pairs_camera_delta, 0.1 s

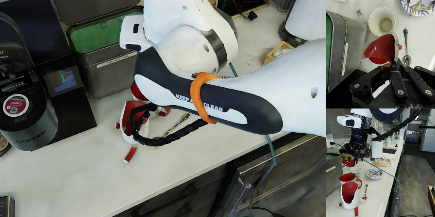R -6 -78 813, -6 33 94, 62 75 -22, 7. Camera 869, 0 -52 -85

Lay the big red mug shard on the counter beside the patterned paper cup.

position x=+30 y=-29 z=+6 rotation rx=+2.0 ry=-3.7 rz=+0.4 grip=-7
